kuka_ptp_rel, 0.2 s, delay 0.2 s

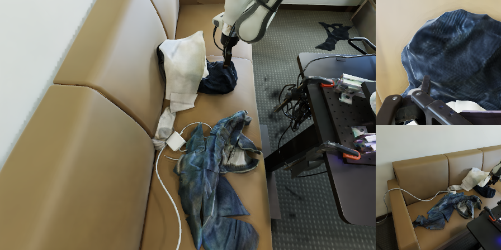R joints -46 61 5 -103 -20 164 -27, 450 -372 153, -2 0 -100, -1 100 0, 89. Camera 568 312 789, 5 -44 -89, -100 -9 -1

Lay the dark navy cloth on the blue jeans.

PTP_REL {A1 0.08, A2 0.03, A3 -0.05, A4 0.02, A5 0.17, A6 0.04, A7 -0.10}
GRIP(89.0)
